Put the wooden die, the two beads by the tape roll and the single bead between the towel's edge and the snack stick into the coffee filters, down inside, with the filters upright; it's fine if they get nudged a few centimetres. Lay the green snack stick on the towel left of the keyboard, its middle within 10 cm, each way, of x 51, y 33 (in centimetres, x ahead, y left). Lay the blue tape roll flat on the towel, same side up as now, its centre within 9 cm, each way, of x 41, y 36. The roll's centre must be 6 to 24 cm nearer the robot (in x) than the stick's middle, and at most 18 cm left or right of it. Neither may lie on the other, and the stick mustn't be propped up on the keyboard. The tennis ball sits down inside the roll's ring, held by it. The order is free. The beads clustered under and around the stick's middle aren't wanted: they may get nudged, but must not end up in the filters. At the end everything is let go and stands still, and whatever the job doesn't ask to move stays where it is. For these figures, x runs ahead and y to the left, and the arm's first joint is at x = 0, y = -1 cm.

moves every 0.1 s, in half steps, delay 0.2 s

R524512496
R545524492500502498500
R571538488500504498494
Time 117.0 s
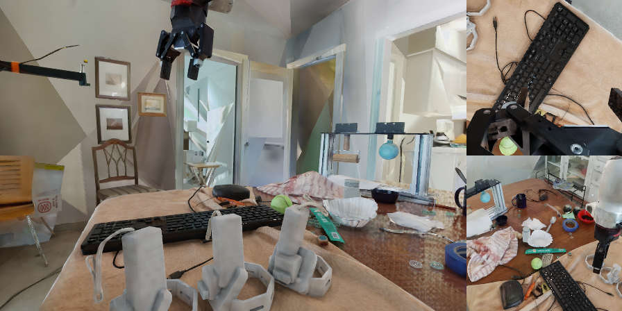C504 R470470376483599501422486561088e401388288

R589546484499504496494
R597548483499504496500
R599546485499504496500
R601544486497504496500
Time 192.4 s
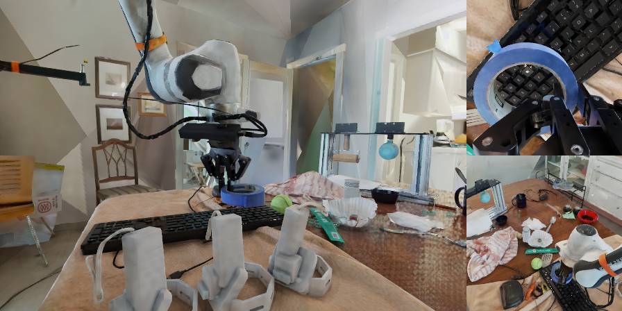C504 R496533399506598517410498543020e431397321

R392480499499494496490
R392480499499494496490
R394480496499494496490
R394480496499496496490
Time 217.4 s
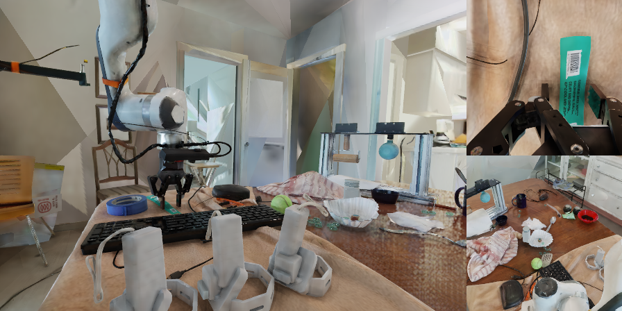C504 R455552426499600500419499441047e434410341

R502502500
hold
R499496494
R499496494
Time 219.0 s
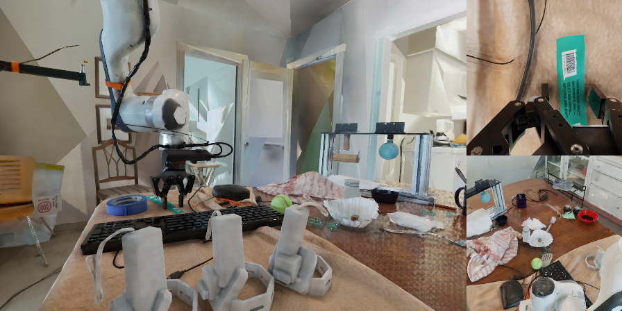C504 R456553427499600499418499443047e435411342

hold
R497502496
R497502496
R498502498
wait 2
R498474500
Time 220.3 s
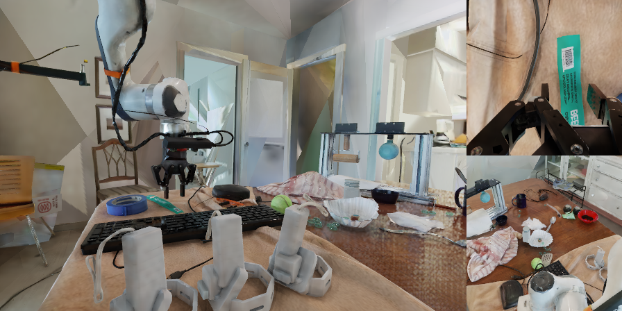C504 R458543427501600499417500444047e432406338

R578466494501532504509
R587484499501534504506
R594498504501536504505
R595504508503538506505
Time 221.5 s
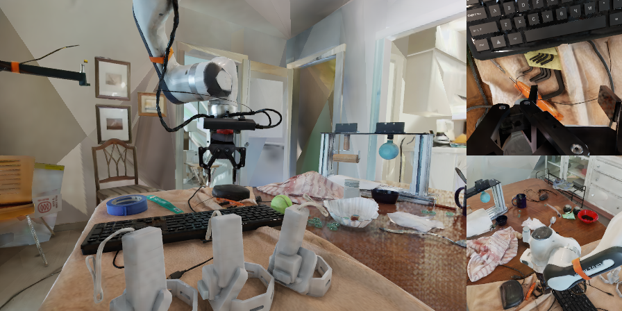C504 R495531421501600499401501488071e439408334

R602520517503540504505
R600520517503538504500
R603520518501536504506
R603522518501534506506
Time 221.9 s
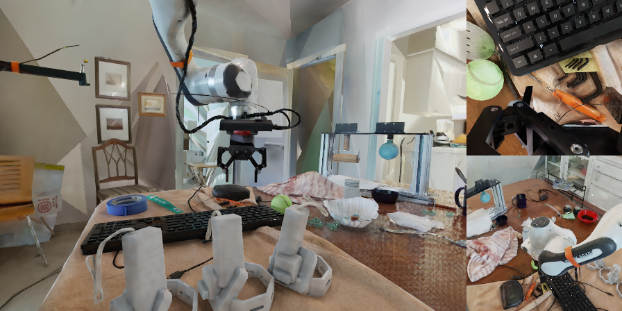C504 R510532420502600499400502506079e445412336

R599524519503532506500
R577524521503526504500
R567526521503520504500
R554524521503516504500
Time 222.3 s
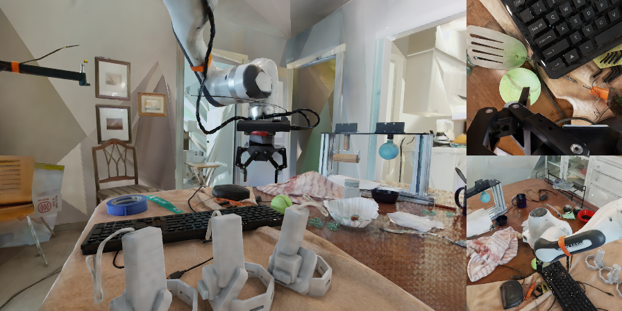C504 R525532419501600499403501522085e450419338

R550522522503516504500
R546522518503514504500
R542520517503512504500
R535522516503510504500
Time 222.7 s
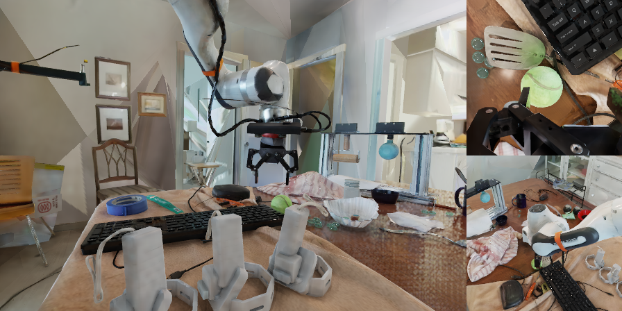C504 R531533419501600499404501528085e454423339

R531522517503508504500
R527522516502506502500
R527522516
R525520514
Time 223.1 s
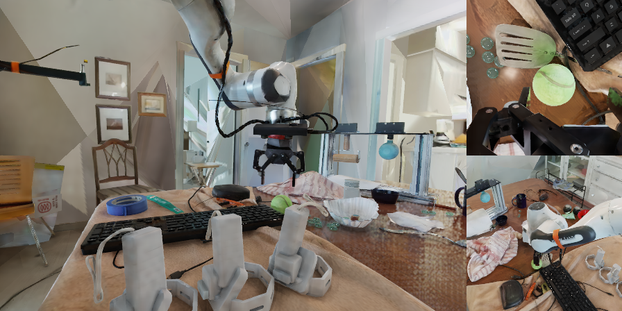C504 R536534419501600499405501530085e456427340

R521518515
R515518514
R511516514
R508516513
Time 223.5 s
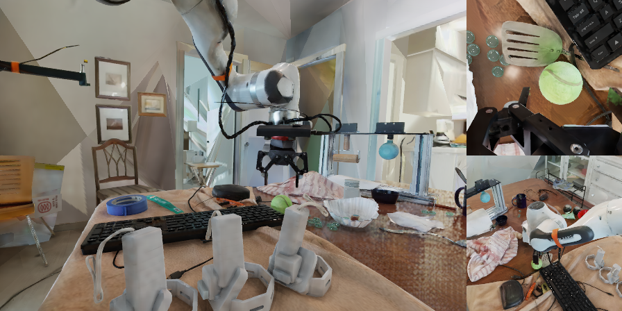C504 R538535420501600499405501531085e457428341

R508516513
R508516513
R506516511
R505512507
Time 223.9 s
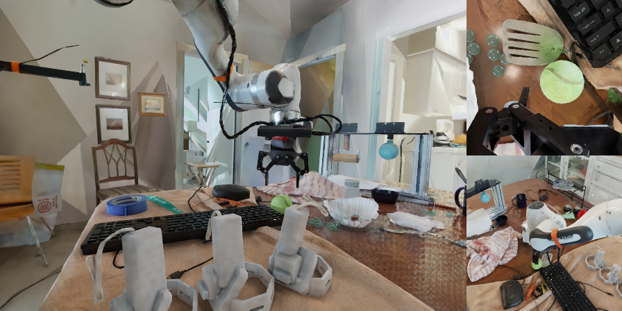C504 R538535420500600500405500532085e457430341

R503506506
hold
R498496502
R498496500
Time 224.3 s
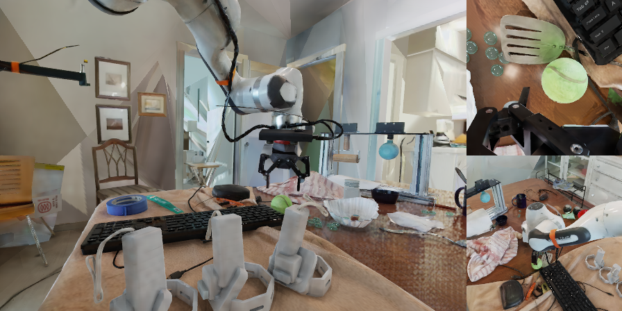C504 R539537421500600500405500533085e458432342

R498496498
R497498496
R499498494
R497498496
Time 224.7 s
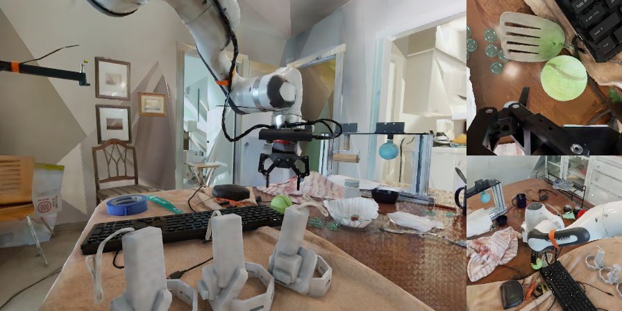C504 R539537422500600500405500532085e458432342

R497498496
R497498496
R497498496
R497498496
R497498496
R497498496
R497498496
R497498496
R497498496
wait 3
R503520506
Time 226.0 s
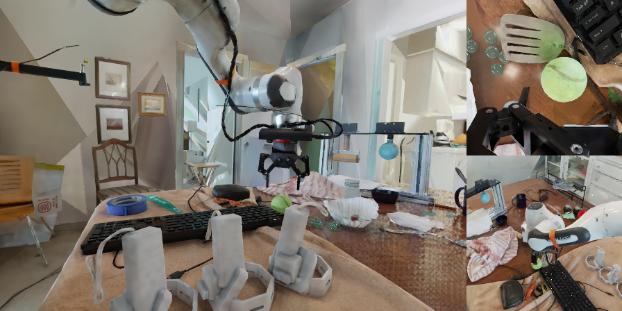C504 R539537421500600500405500532085e458432342

R508538511
R508540513
R511548514
R513548518
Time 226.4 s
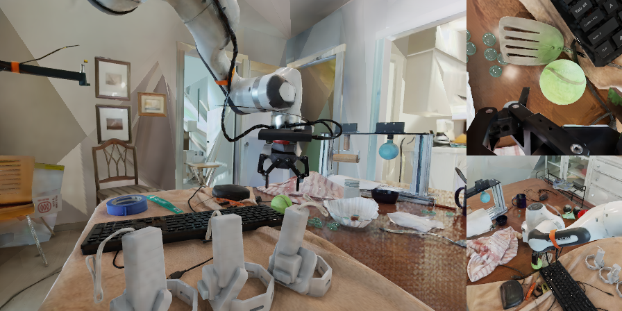C504 R538538421499600499405499532085e458432342

R516546520
R518542521
R520534523
R520532523
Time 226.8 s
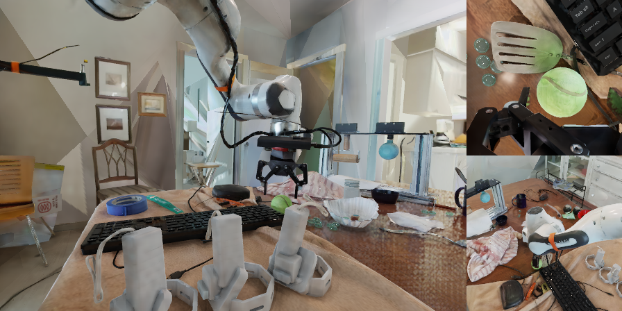C504 R537543420498600498405498532085e458434343

R520530523
R520532521
R520530521
R520526521
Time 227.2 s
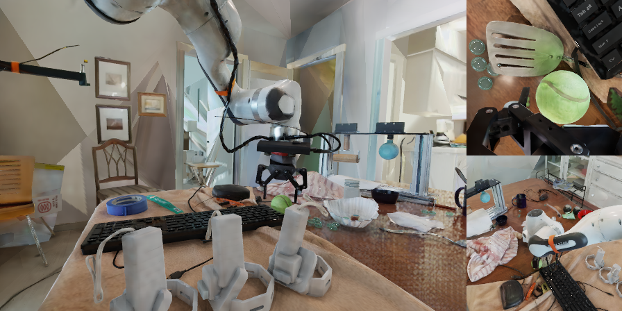C504 R537546420498600498405498532085e459435343

R520522521
R522518521
R522516521
R517514517504500497460
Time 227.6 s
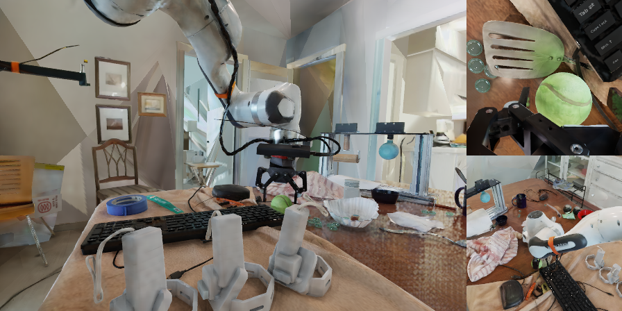C504 R537548420498600498405498532085e459436344

R513512514502500498460
R508506509500500500460
R505502505500500500460
R500498502500500500460
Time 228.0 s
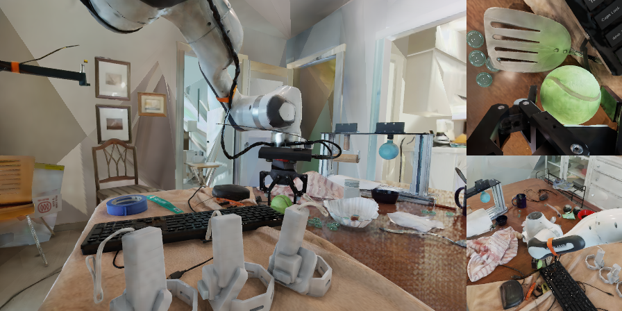C504 R539550422499600500405499532067e460439345

R498498498500500500460
R495498497498500500460
R495498497
R495498497
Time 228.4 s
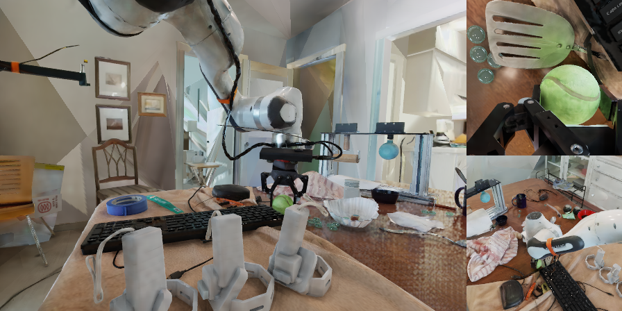C504 R540550423500600500405500532063e460440345

R495498497
R495498497
R495498497
R495498497
R495498497
R495498497
R495498497
R495498497
R495498497
R495498497
R497498496
R499498496
R499498496
R499498496
R501498496
R501498496
hold
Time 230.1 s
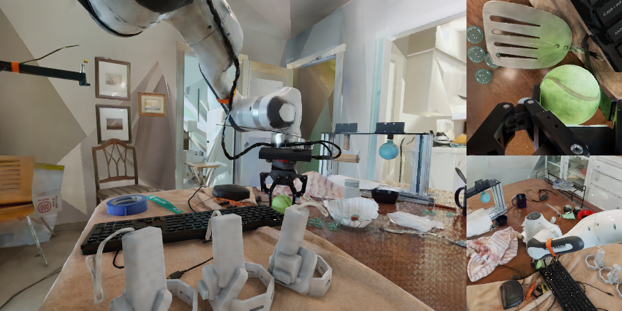C504 R539550423499600499405500532063e460440345

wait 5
R498474500
R496448501
R482426501
R470412501500498502490
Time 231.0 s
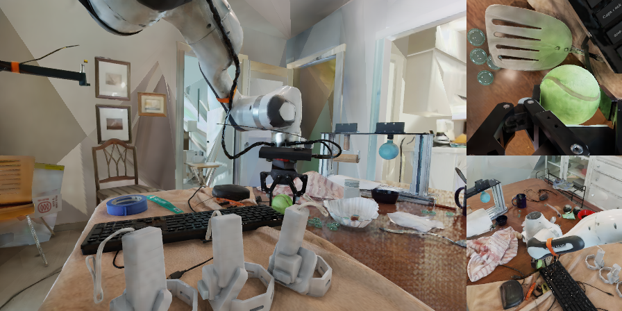C504 R540549422500600499405500532063e460439345

R443420500500496502490
R423432501500494502490
R404458499500494502490
R394476498500492500490
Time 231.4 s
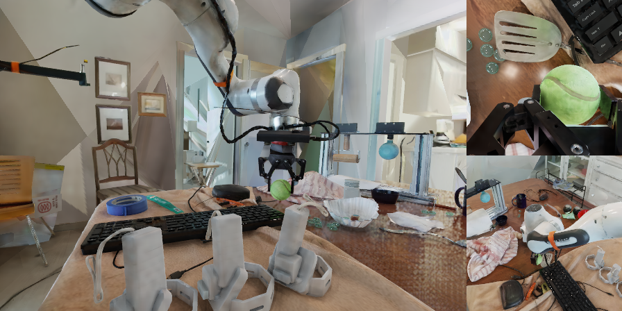C504 R537537423500600500405500531063e457431343

R394490496502492500490
R396496498504492497490
R398500500504492497490
R400498499506494497490
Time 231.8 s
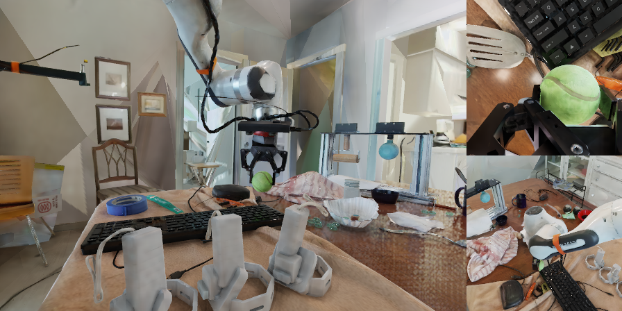C504 R522532422498600498404499528063e450421340

R401498503506492497490
R403496503506492497490
R405494502505492495490
R405494504505492495490
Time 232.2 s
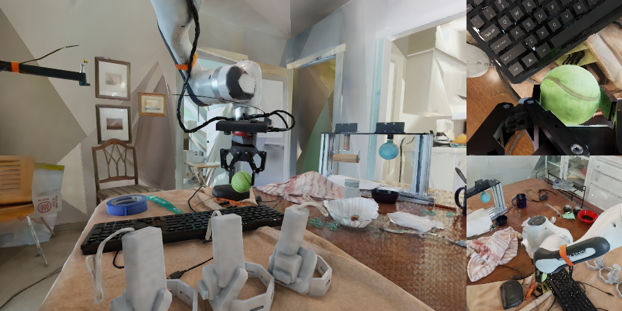C504 R507533422497600497403498525063e444413338

R404494507505492495490
R406494506506492497490
R406494508508492497490
R408494508508492497490
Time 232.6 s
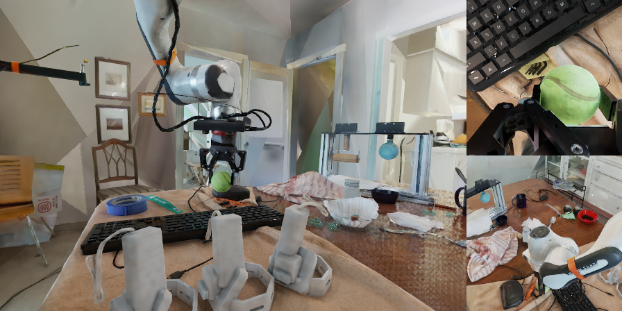C504 R491533421498600497402498521063e437408336

R408494508508492497490
R408494508506492497490
R408494510507492495490
R409494512507492495490
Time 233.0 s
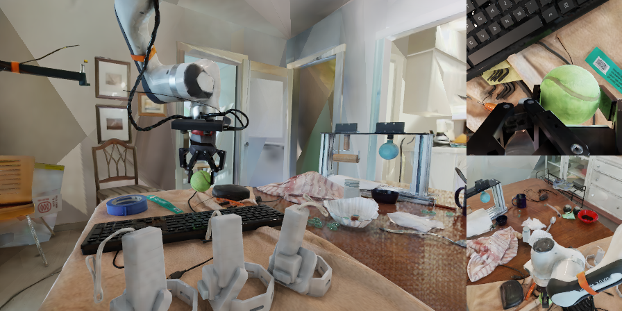C504 R476533420498600497401498516063e432403333

R409494512508492497490
R407492512508492497490
R409492514508494497490
R409492514508494497490
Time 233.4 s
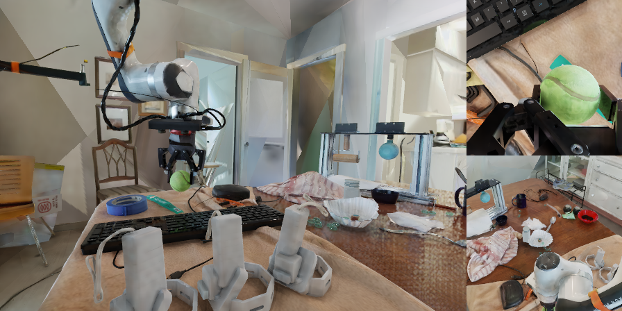C504 R462533420498600497401499512063e426400331

R409492516508494497490
R409492516508494499490
R410496518508494499490
R408500518508494499490
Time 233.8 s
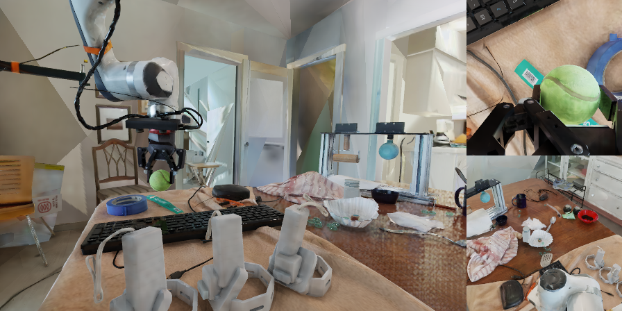C504 R447533419499600496400499509063e421398330

R410502518508494499490
R438502519508496499490
R449512519508498499490
R461520521508498499490
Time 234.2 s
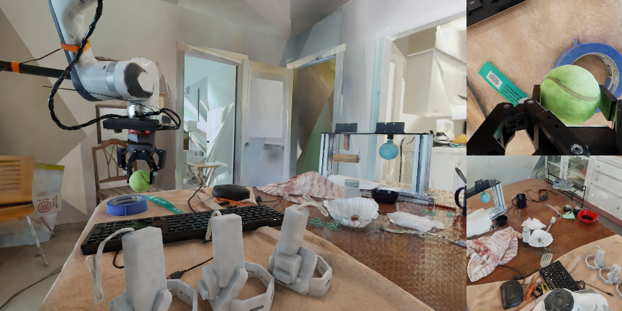C504 R433534419499600496400499506063e417397329

R461524523508498499490
R470520526508500499490
R479524528506500501490
R485528529506500501490
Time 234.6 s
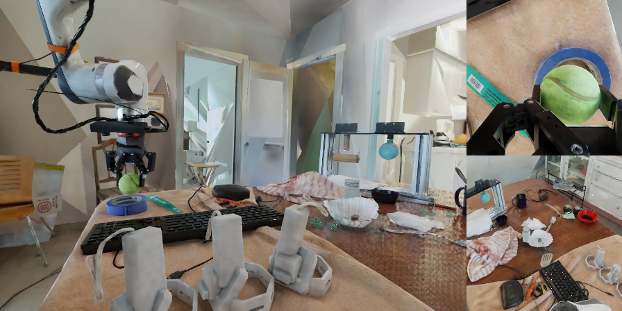C504 R426536418500600497400500505063e416397329

R489530530506500501490
R491532532506500501490
R491528532506500501490
R491526532508500501490
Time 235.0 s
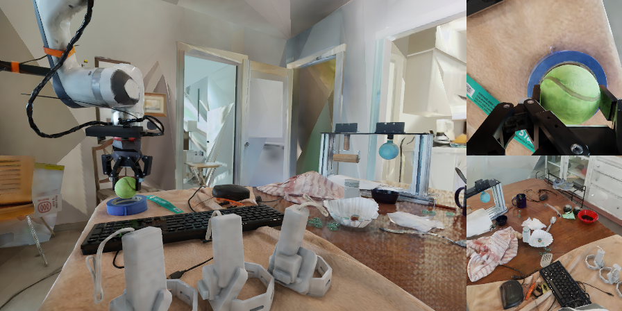C504 R424539417500600496400500505063e416397331

R494524534508500501490
R493524532508500501490
R495520531506500501490
R497516531506500501490
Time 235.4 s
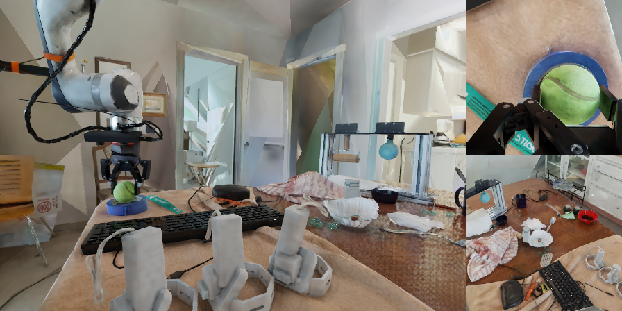C504 R424542418500600497400500505063e416398332

R499510531506500501490
R500508533506500501490
R500506533506500501490
R500506533506500501490
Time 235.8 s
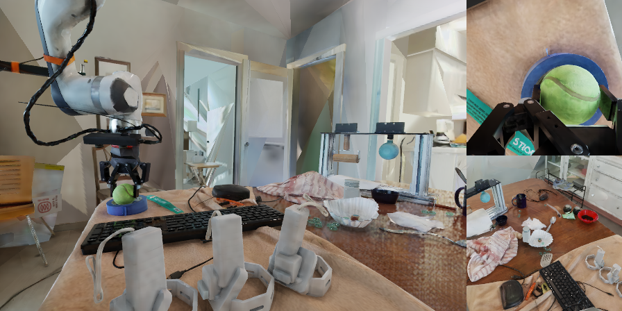C504 R423543417500600497400500505063e417399333

R501506530
R500506522
R500504514
R499502508
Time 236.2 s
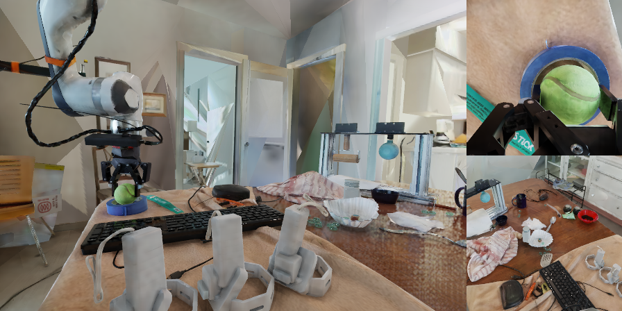C504 R423544420499600499400500505063e417400335

hold
hold
R501498496
R501498496
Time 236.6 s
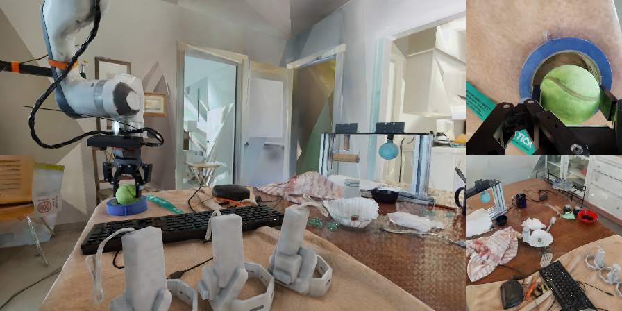C504 R423545422499600499400499505063e418401336

R501498496
R499498496
R499498496
R499498496
R499498496
R499498496
R499498496
R499498496
R499498496
R499498496
R499498496
R499498496
R500496498
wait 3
R500500498500500500515
R500502498500500500515
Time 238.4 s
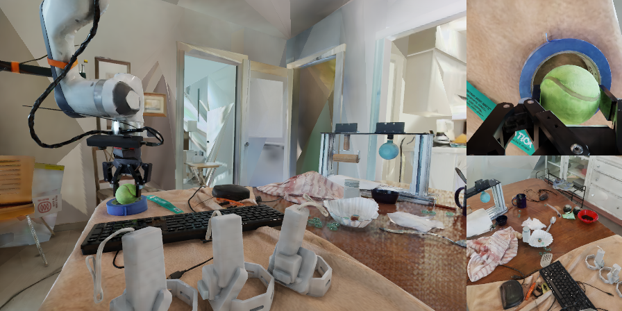C504 R423544421499600499400499505063e417400336

R500502500500500500515
R500500500500500500508
hold
hold
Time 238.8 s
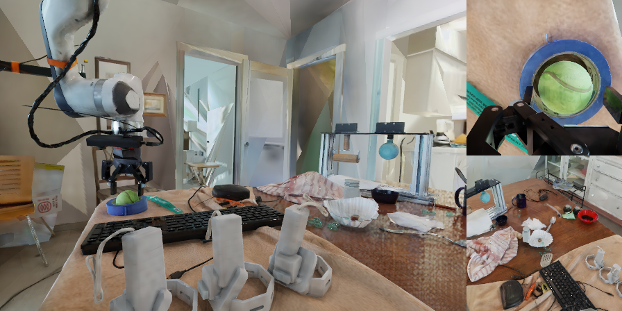C504 R423544421499600499400499505078e417400335

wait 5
R500476500
R500450500
R500408500500500500506
R497374496498500500506
R495366495498500502506
R495372495
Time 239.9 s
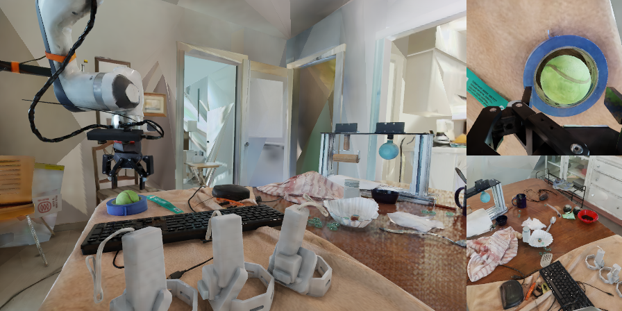C504 R424538422501600500400501505083e416398331

R495394493499498506500
R495416495497498507500
R495448497497496507500
R494472499497496509500
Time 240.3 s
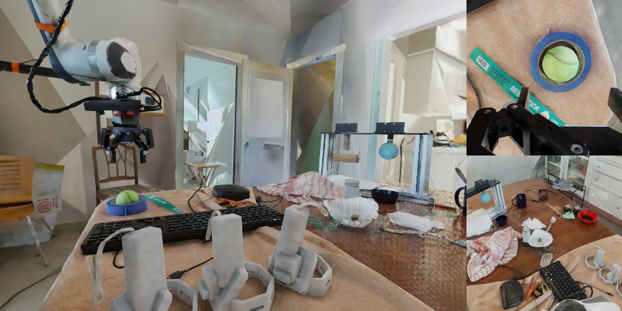C504 R424519422503600501400503506087e411392321

R494490501497496509500
R494498501495496509500
R494500501495496509500
R492498503497496509500
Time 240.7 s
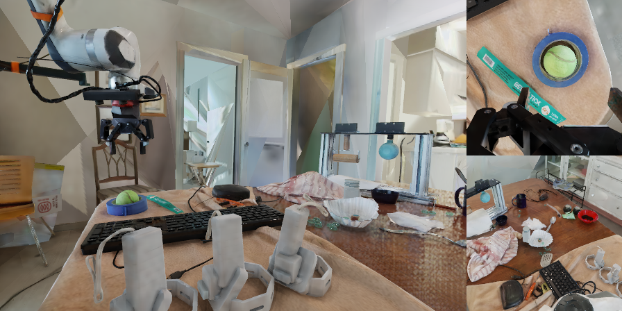C504 R424514421503600501400503506087e409391317

R495498507497498507500
R497498507
R497502507
R499504506
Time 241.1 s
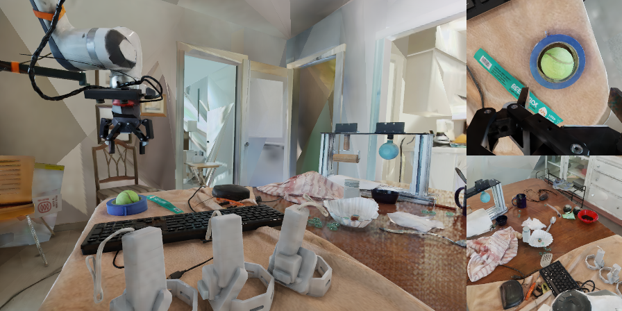C504 R423514421500600500400500505087e410391317

R499506504
R500504502
hold
hold
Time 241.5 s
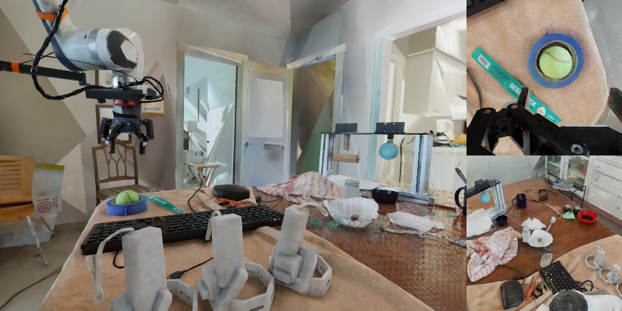C504 R423514421499600499400499505087e410391318

hold
hold
hold
hold
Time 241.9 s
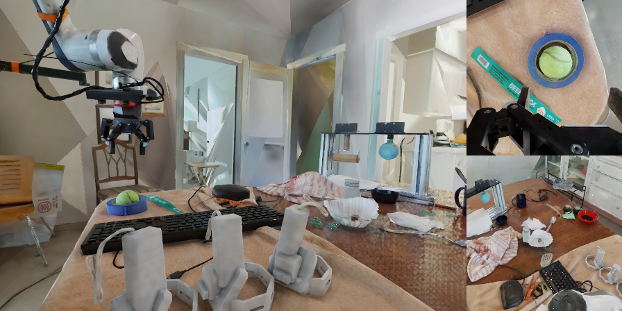C504 R423514422499600499400499505087e410392318

hold
hold
hold
hold
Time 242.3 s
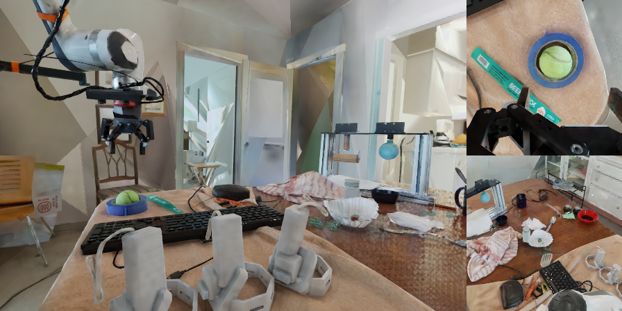C504 R423514422499600499400499505087e410392318

hold
hold
hold
hold
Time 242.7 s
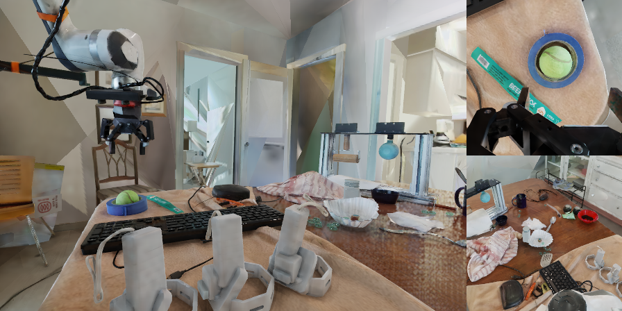C504 R423514422499600499400499505087e410392318

done
